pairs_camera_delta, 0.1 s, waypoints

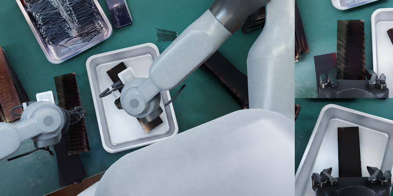R -51 -14 982, -13 -3 99, 83 -54 9, 89. L -252 50 953, -5 -5 100, 97 -23 4, 72. Camera 1048, 0 -17 -99

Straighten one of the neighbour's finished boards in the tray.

R: position x=+2 y=+4 z=+23 rotation rx=-0.2 ry=+0.2 rz=-0.1 | L: position x=+0 y=+0 z=+0 rotation rx=+0.0 ry=+0.0 rz=-0.1 grip=-14
